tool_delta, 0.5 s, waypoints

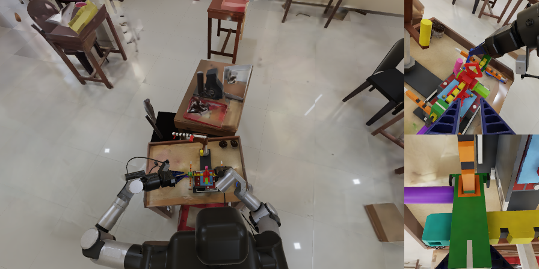R 111 1192 429, 1 88 47, -100 0 1, 25. L -126 1055 344, 84 38 38, 52 -36 -78, 22. Camera 1338, -2 87 50, 100 2 0

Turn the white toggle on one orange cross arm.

R500499475500500500500 L500500500500500500501
